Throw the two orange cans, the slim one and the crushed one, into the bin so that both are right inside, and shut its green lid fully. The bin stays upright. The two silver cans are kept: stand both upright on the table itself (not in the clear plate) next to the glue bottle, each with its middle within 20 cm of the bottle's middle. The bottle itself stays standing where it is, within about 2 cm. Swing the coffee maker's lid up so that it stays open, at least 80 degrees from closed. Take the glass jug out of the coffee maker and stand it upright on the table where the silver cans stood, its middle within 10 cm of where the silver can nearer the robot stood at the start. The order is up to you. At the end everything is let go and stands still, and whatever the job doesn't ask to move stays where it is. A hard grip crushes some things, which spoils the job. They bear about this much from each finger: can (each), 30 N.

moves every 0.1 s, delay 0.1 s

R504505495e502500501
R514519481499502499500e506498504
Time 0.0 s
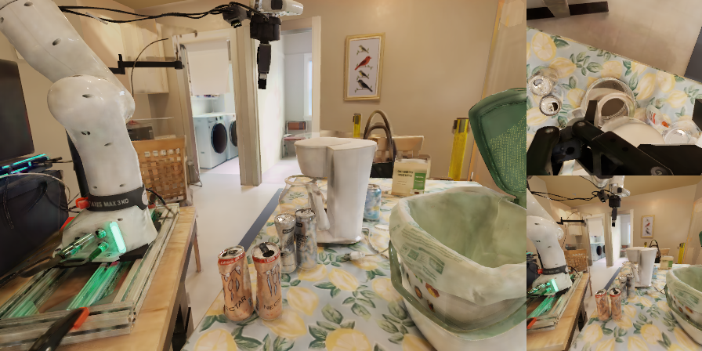C515 R499491435488597519497481598088e392417390

R528541459497505497500e513497508
R540565432495507495500e522495512
R542587407493507494500e531494514
R529569426494504496500e525495510
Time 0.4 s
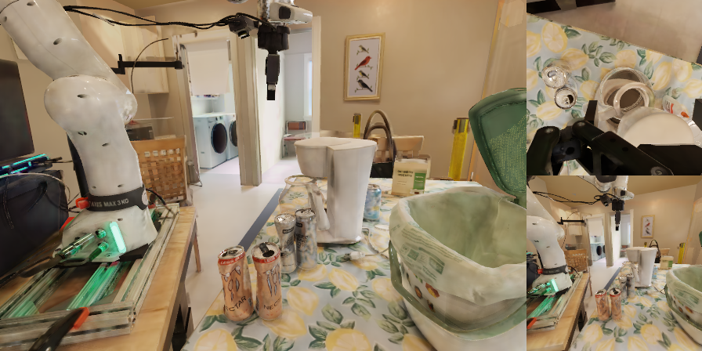C515 R506502423492598517503483599088e395416392

R519576416493504497500e529496508
R509580408492503496500e532497505
R497591393491503495500e535498502
R492569418493501496500e526499500
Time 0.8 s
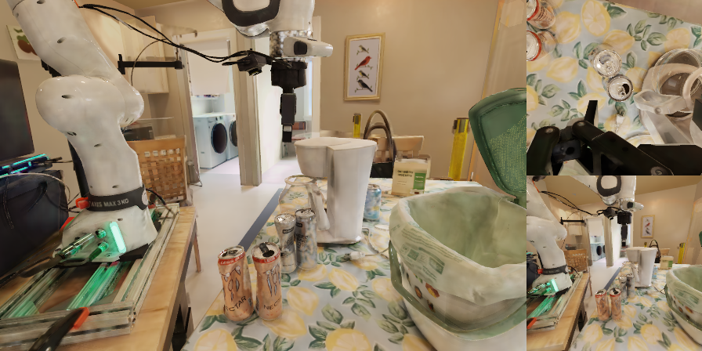C515 R513526397496599510508490599088e405415394

R480569422494500497500e527499497
R473563430494499497500e526500494
R466561432493499497500e525501492
R463554442494498498500e522501491
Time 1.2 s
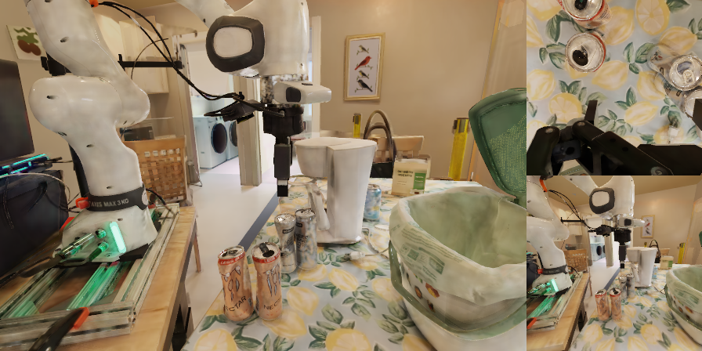C515 R507547373498600504511496599088e414414393

R471538460496498499500e516501492
R484520479498498499500e508501495
R495507490498498498500
R501500495498498498500
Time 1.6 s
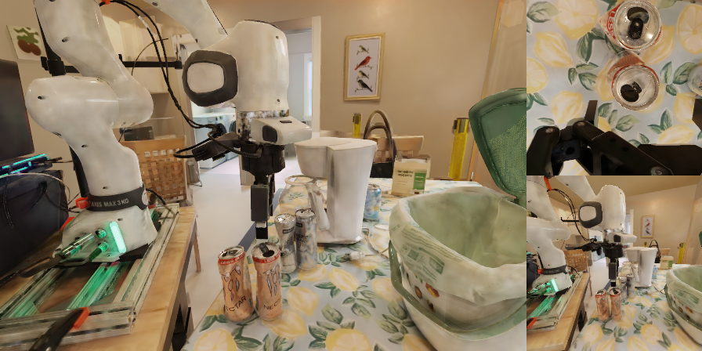C515 R498559361498600501511499599088e419415391

R501498496498498498500
R500498496
R500498497
R499499497
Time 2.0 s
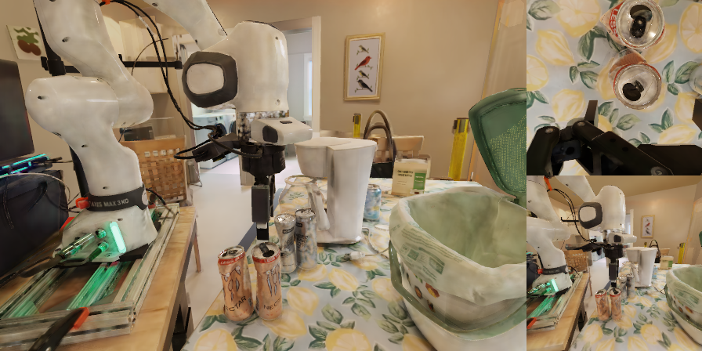C515 R499559361499600500510500599088e420415390

R499499498
R498499498
R499498499
R499498500
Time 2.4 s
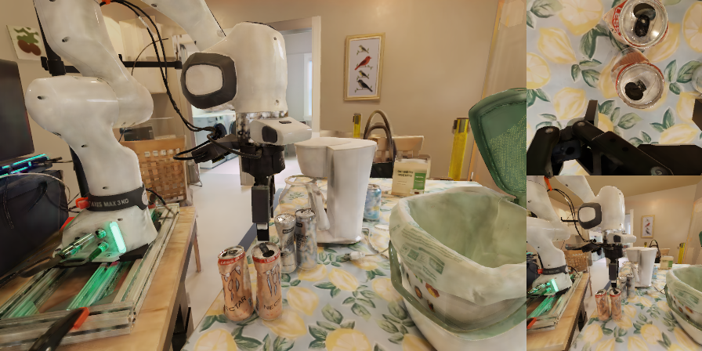C515 R499560360499600499510501600088e419415390

R499498500
hold
hold
hold
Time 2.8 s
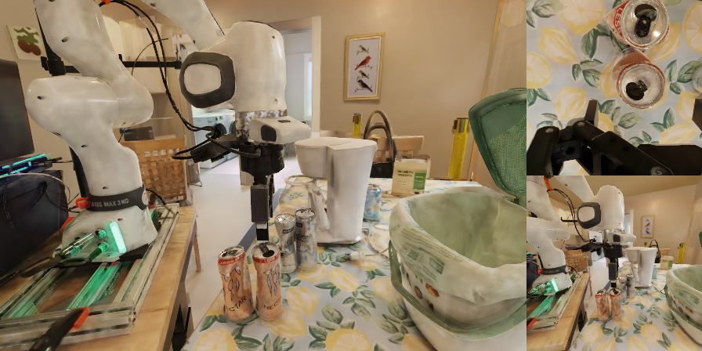C515 R499559360500600499510501600088e419415391

hold
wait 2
R500508501501500500489
R498515502501500500489
R498523502501500500490
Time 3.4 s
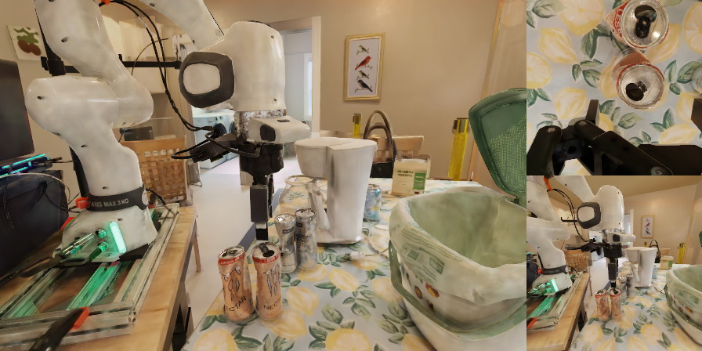C515 R498559360500600499509501600081e419415391

R499530502
R501533501
R502533500
R503531500
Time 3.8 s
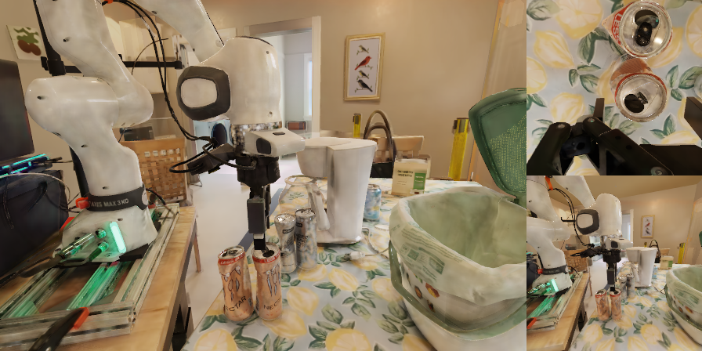C515 R497565361500600499509501600076e423415389

R504528499
R504524499
R504521498
R505518498
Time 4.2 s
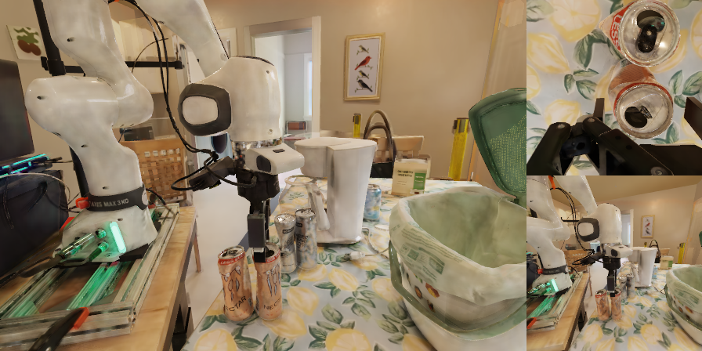C515 R496571361500600500509500600076e429417386

R505515498
R506512498
R506509497
R506507497
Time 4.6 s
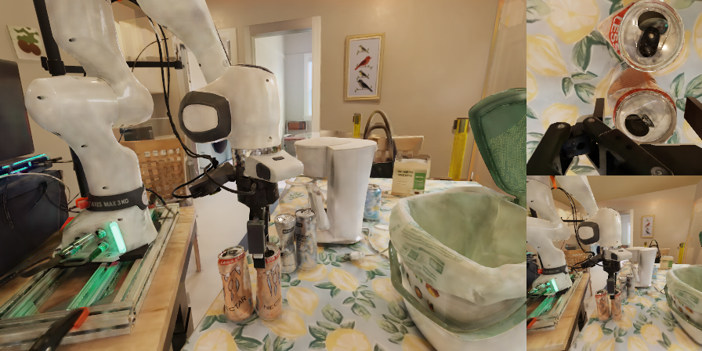C515 R496574361500600500509500600076e432418385

R506506497
R506506497500500501483
R506506497500500501483
R504505498500500501486
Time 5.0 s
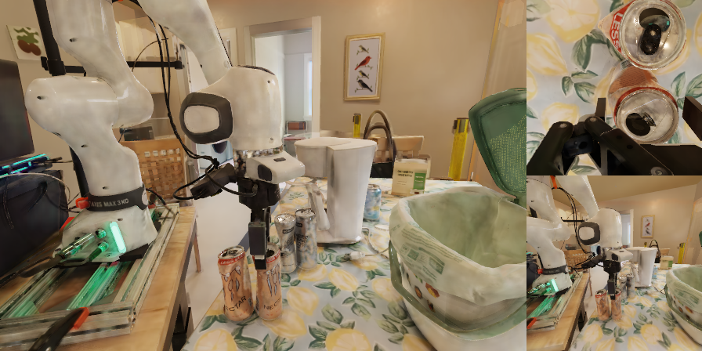C515 R497575361500600500509500600068e433418385

R502503499
R499503500
R497503501
R500497500
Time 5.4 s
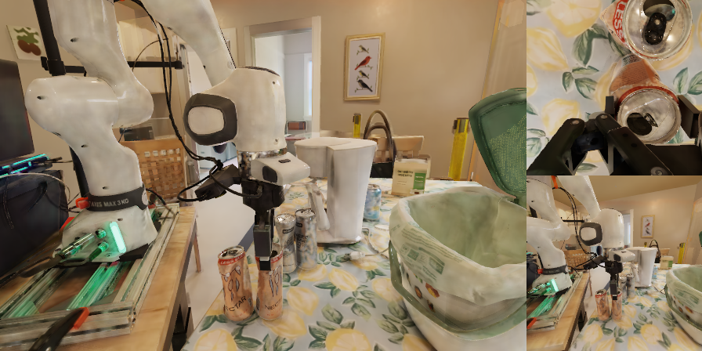C515 R499575360500600500509500600060e435418384

R504490498
R504479498
R503468498
R501454499
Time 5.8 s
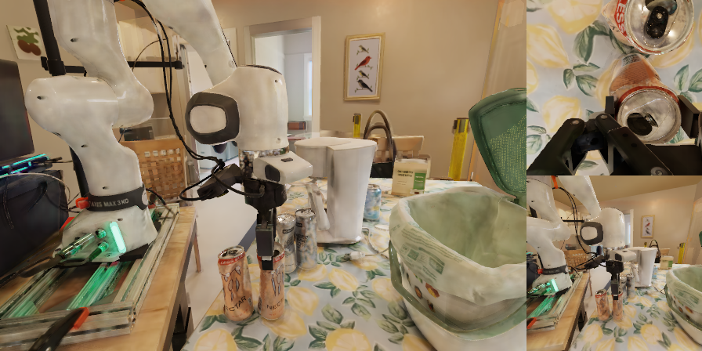C515 R500574360500600500508500600060e435419384

R499442501
R496449502
R494462504
R492476505
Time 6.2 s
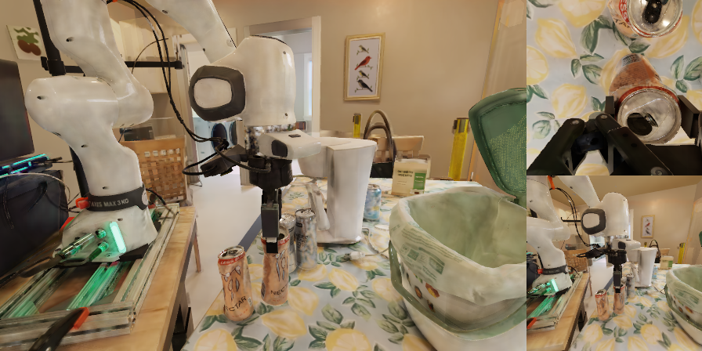C515 R502565358499600499509501600060e427416387

R491487506
R490492506
R490493506
R492492506
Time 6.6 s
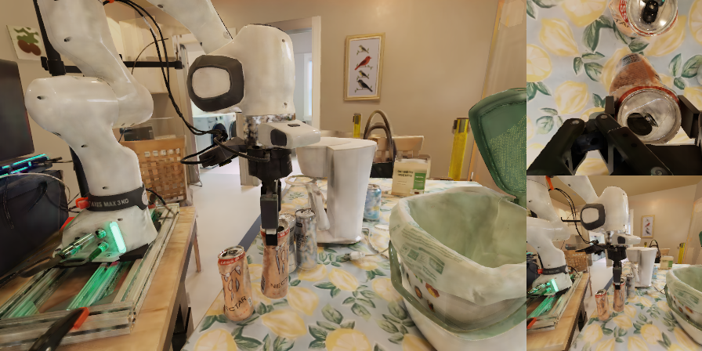C515 R502561358499600499509501600060e423415389

R495492505
R497494504
R499497503
R501500503
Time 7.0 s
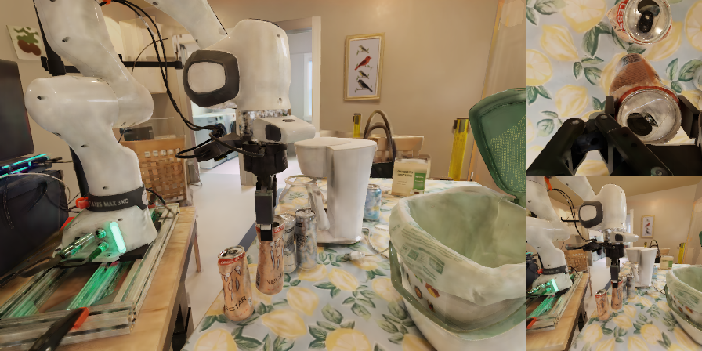C515 R500559359499600499509501600060e420415390

R502501502
R502502501
R502502500
R502502499
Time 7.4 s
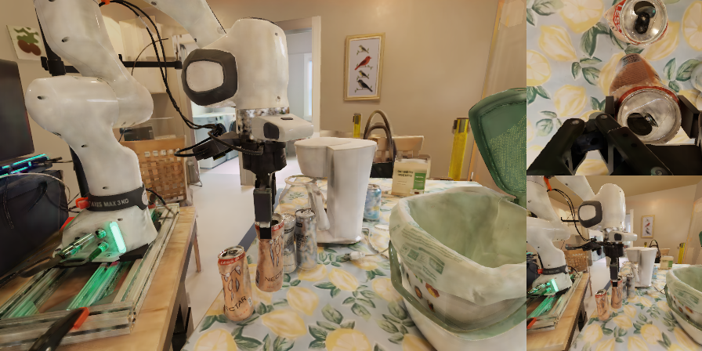C515 R499558360499600500509500600060e419415391

R502502499
R502502499
R502502499
R502502499
R502502499
R502501499
R503501499
R503500499
R502500499
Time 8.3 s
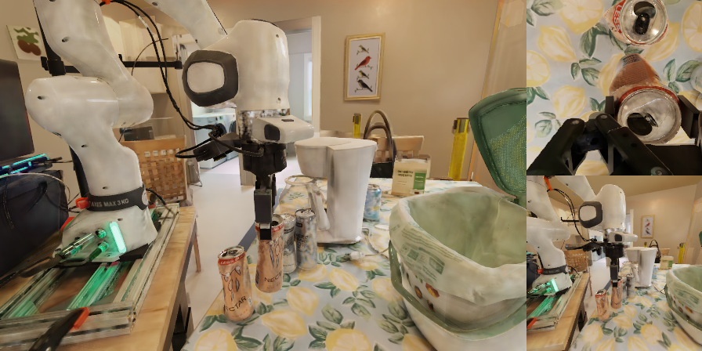C515 R500559360499600500509500600060e419415390

hold
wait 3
R504491500500500499500
R507483500
R515472501500500498500
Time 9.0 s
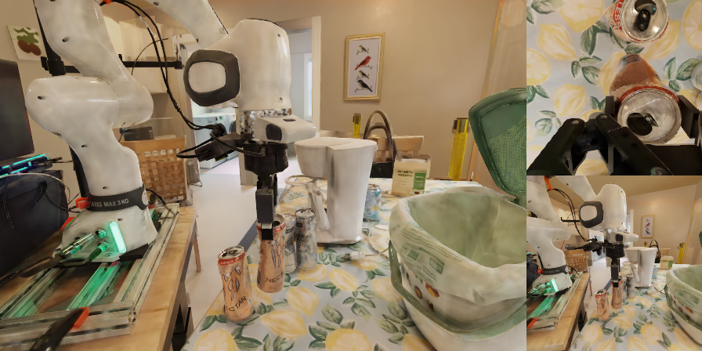C515 R501559360499600500509500600060e420415390

R520463502500500497500
R524457503
R526456504499500497500
R527457504
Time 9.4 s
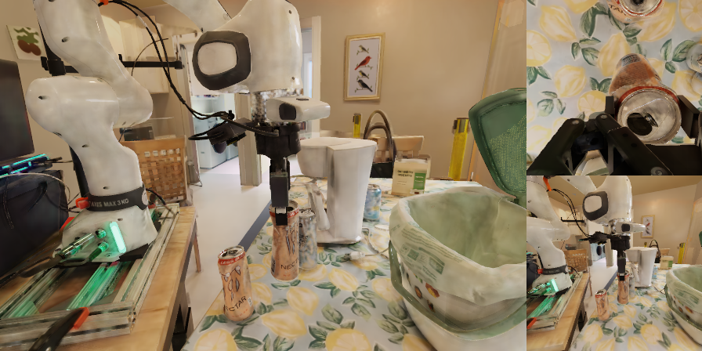C515 R507552359502600500509500600060e418415391

R528459505499501498500
R530461505500502498500
R531463505500502498500
R532464504500503498500
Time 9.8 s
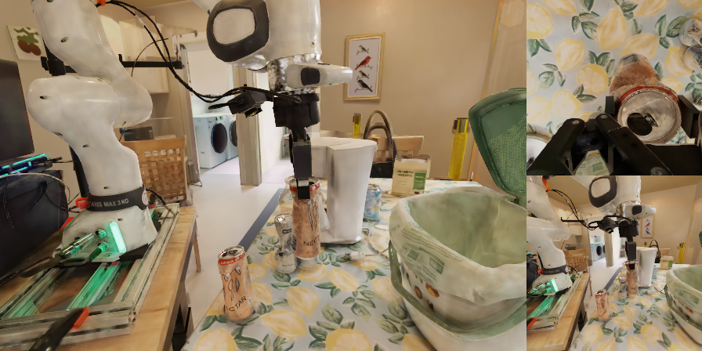C515 R518539360506600500507500600060e416415392

R533466504499503499500
R535469504499503499500
R537471503
R540474502500503500500
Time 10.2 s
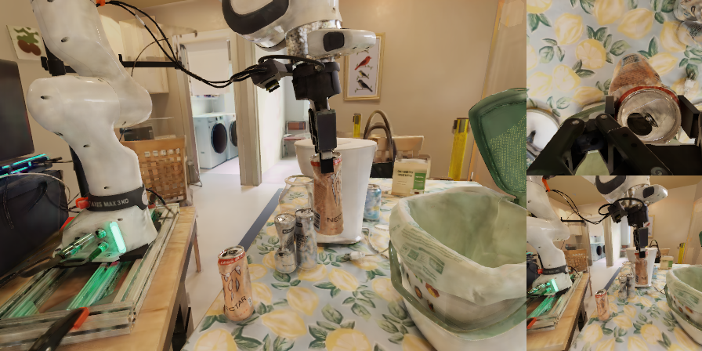C515 R528528361510599499507500600060e417415392

R541476501500503500500
R543478500500503499500
R544480501500503499500
R546483501500503499500
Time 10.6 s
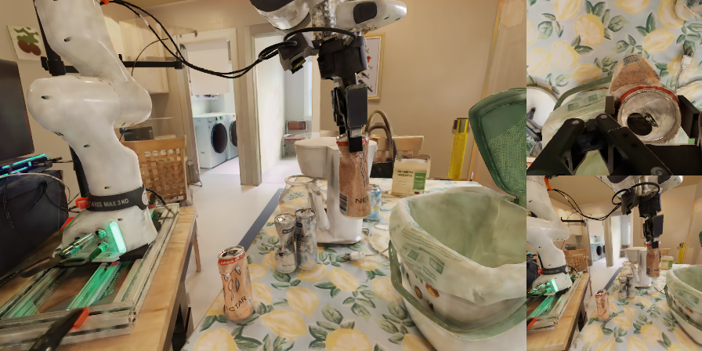C515 R538521361513599499507500600060e422415391

R547485501500503500500
R548488500500503500500
R549490499500503500500
R550495498500503499500
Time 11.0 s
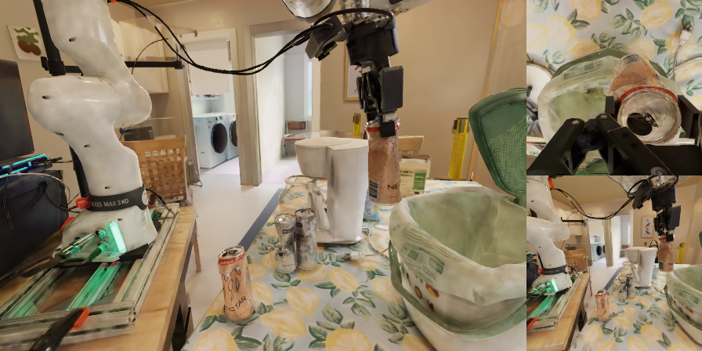C515 R553515361516599499506500600060e431417389

R551498497499503499500
R548502497499503500500
R544505497499503500500
R537506496499503500500
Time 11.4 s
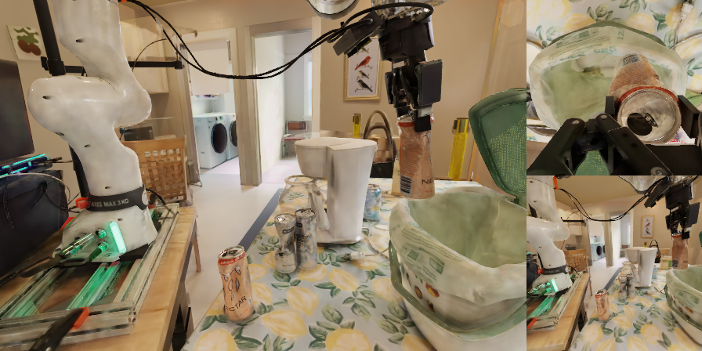C515 R565514361519598500506499600060e439420387

R525504495498503501500
R520503495498503501500
R516502496498503501500
R514502496498503501500
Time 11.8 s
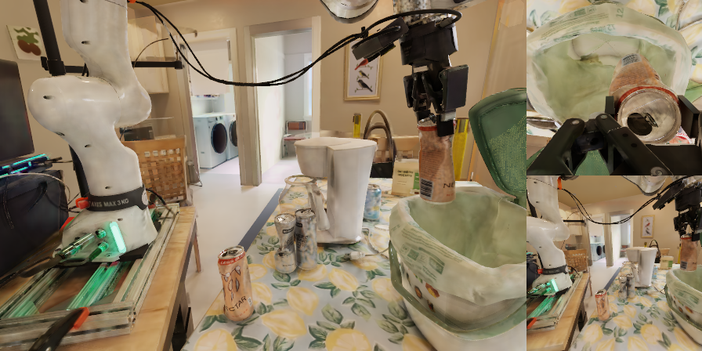C515 R574516361520598500506499600060e448424385

R513502497498503501500
R511503496498503501500
R511503496498503501500
R510503496498503501500
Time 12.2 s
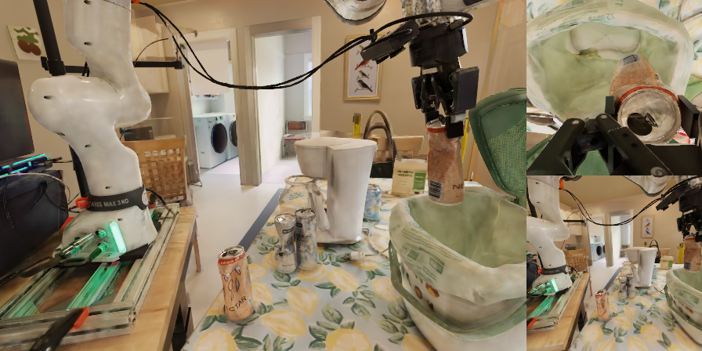C515 R578517361521598500507498600060e451425384

R510502496498503501500
R507501497498503501500
R505500497498503501500
R502499497498503501500
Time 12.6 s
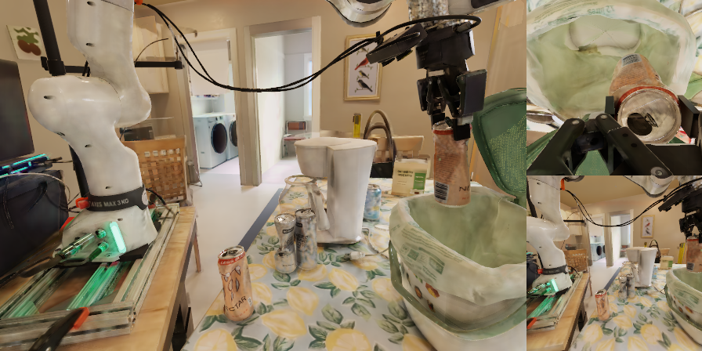C515 R581518361521598500507498600060e453426383

R501499497498503501500
R500499497498503501500
R499499497498503501500
R499499497498503501500
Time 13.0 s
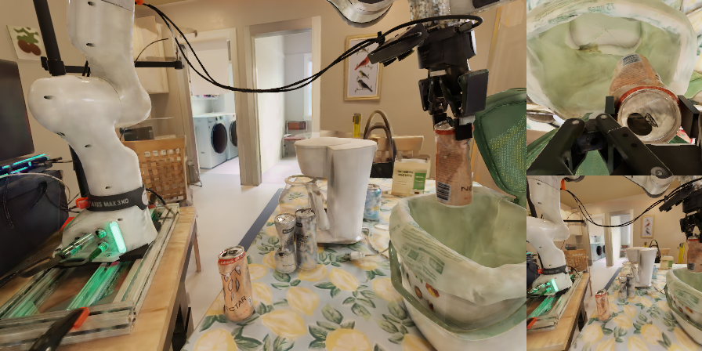C515 R581518361521598499507499600060e453427383

R499500498
R499500498
hold
hold
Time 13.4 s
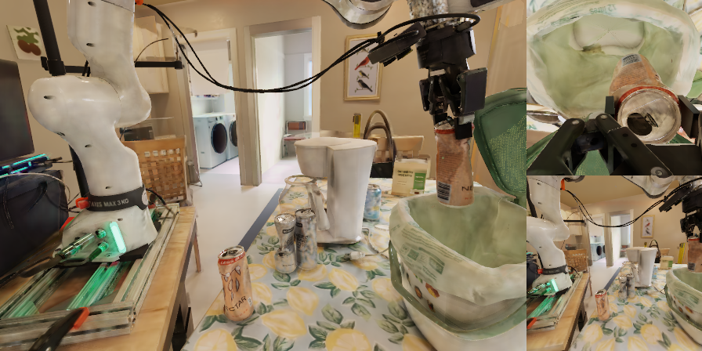C515 R581518361521598497510501600060e453427384

hold
hold
hold
hold
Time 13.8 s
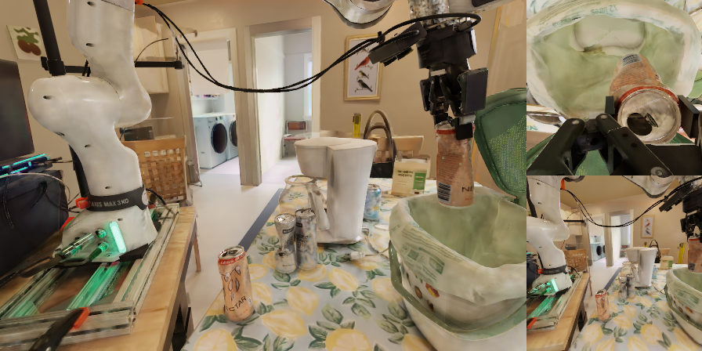C515 R581518360520598497510501599060e454427383

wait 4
R501508499500499500500
R502517498500498500500
R504529497500497500500
R506538496500496500500
R508543495500496498500
R508546496500496497500
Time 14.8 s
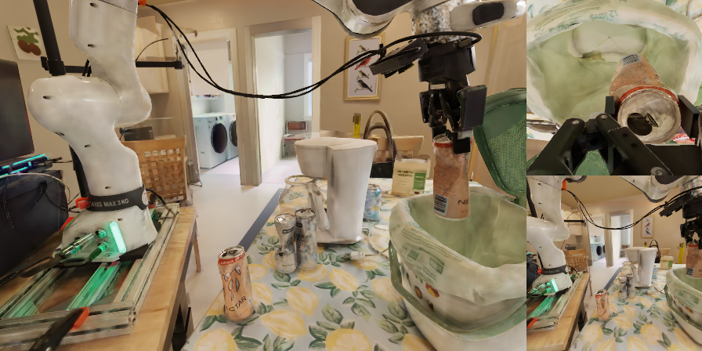C515 R581525360518598498509500600060e456429382

R506546497500497497500
R504546498499497497500
R502545499499497497500
R501544500499497497500
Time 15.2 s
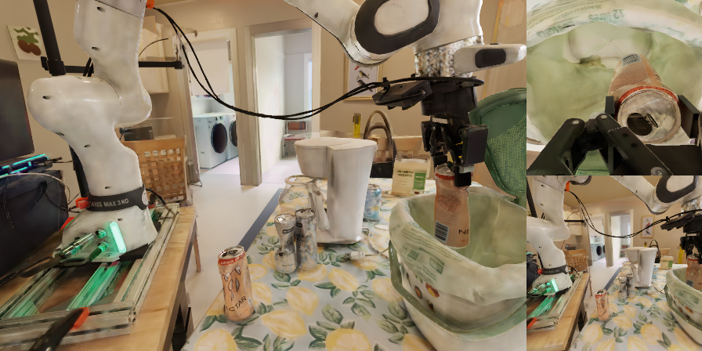C515 R583539359518598499508500600060e462433380

R501544500499498497500
R500544500499498497500
R500541499499498497500
R500536499499498497500
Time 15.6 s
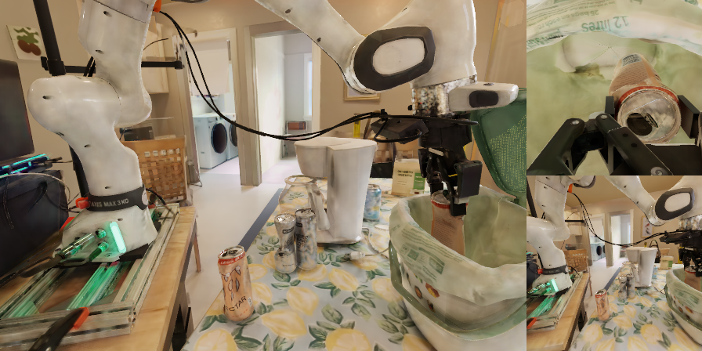C515 R583552359518598499507500600060e466437379

R500530498499498497500
R500519498499498497500
R500515497499498497500
R500512497499498497500
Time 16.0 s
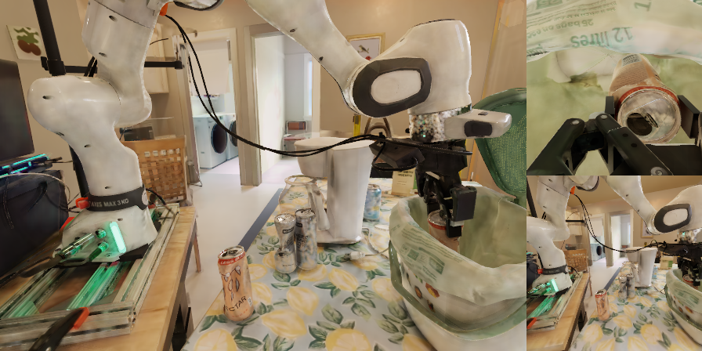C515 R583561359518598499507499600060e469441378

R500511497498498497500
R500511497498498497500
R500511497498499497500
R500511497499499497500
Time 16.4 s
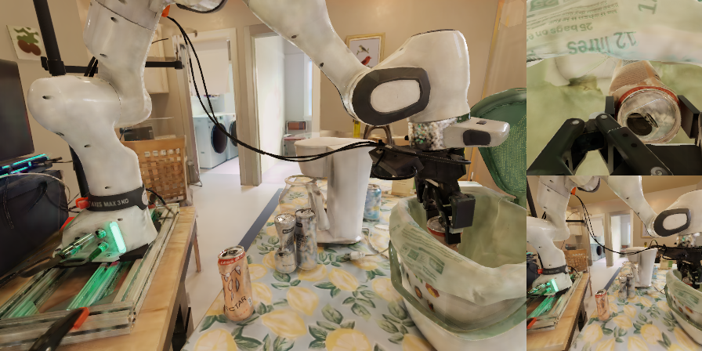C515 R583565359518598499507499600060e471443378

R500511497499499497500
R500510497499499497500
R500506497499499497500
R500503497499499497500
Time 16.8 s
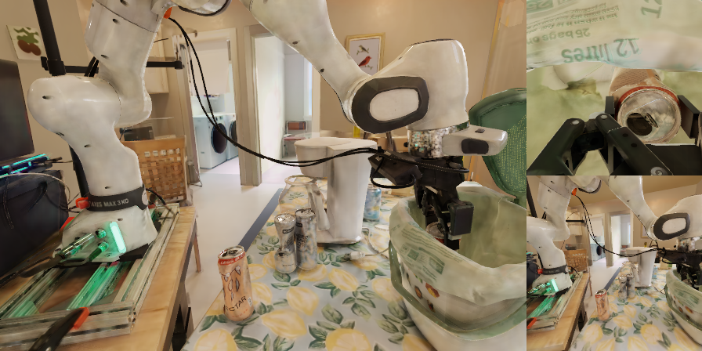C515 R583568359518598500507499600060e472444377

R500501497498499497512
R500500497498499497512
R500500497498499497510
R498501498
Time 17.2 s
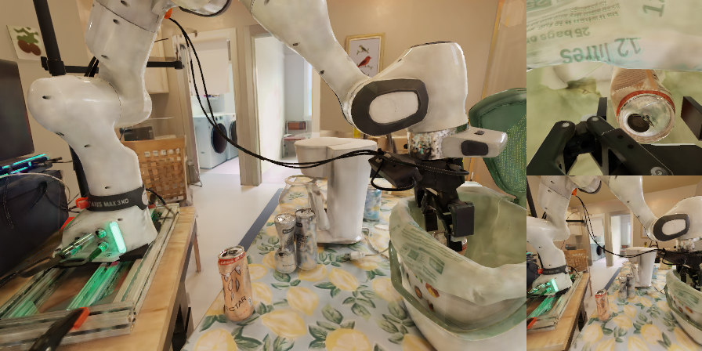C515 R583568359519598499507499600072e472444377

R497501499
R497500500
R498498501
R499497502
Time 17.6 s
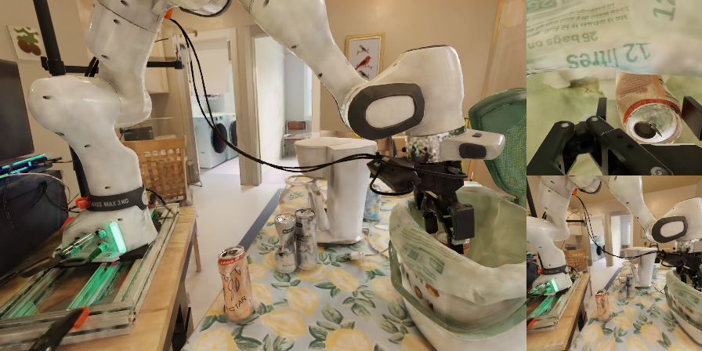C515 R583569358521598498506500600072e472444377

R499496501
R498496500
R498497500
R498498500
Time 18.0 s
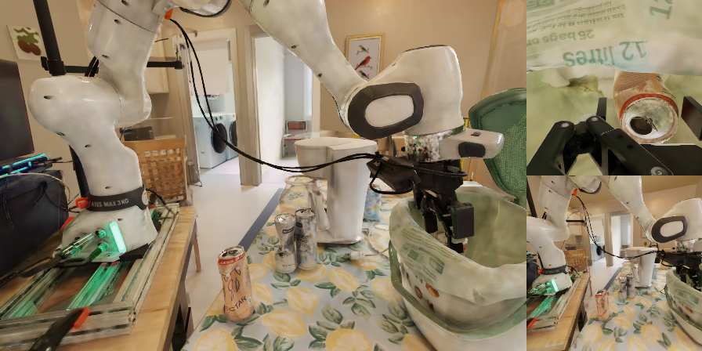C515 R583569359521598498506501600072e472444378

R498499500
hold
hold
hold
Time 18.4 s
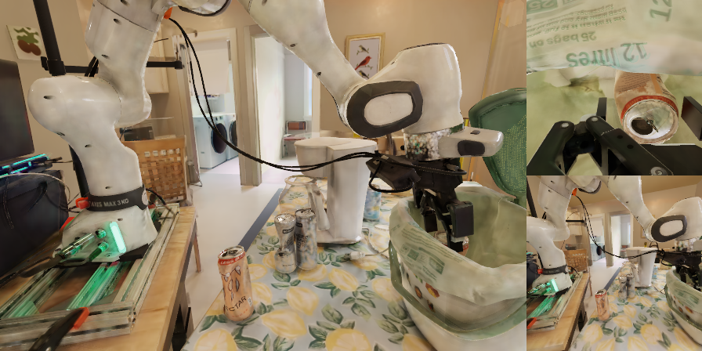C515 R583568359521598498506501600072e471443378

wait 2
R500491500
R500482500
R500467500
R498456501
R491451502501496502500
R484452503501493502500
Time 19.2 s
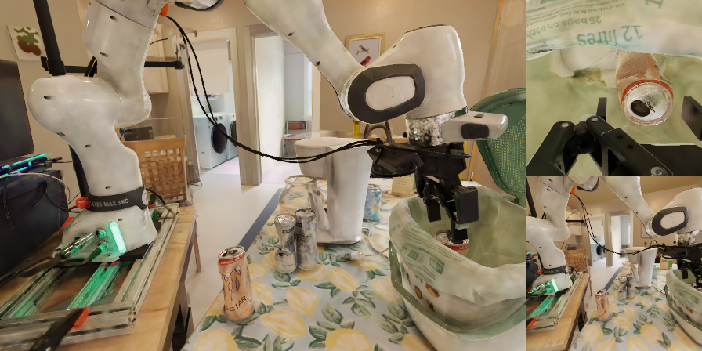C515 R584560358522598497506502600072e468440379

R471463504501488503500
R460474505501485503500
R451485505501484503500
R447492505501483503500
